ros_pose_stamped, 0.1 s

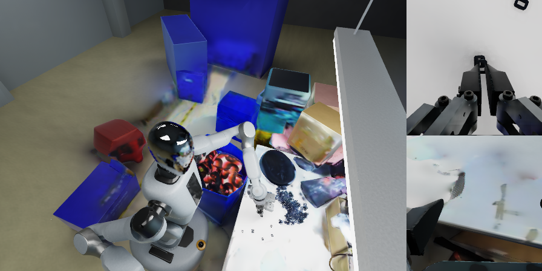R 300 -337 179, 80 21 -57, 24 -97 -1, 98. L 460 235 32, 26 2 -96, 10 -99 0, 9. Camera 309 -410 1347, -26 64 -72, 93 38 0
right_pose: {position: {x: 0.3001, y: -0.3368, z: 0.1786}, orientation: {x: -0.879, y: -0.104, z: -0.461, w: 0.062}}
right_gripper: {position: 0.0984}
left_pose: {position: {x: 0.4600, y: 0.2349, z: 0.0317}, orientation: {x: -0.990, y: -0.050, z: -0.132, w: 0.005}}
left_gripper: {position: 0.0088}

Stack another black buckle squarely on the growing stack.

left_pose: {position: {x: 0.4637, y: 0.2365, z: 0.0230}, orientation: {x: -0.990, y: -0.056, z: -0.130, w: 0.007}}
left_gripper: {position: 0.0034}
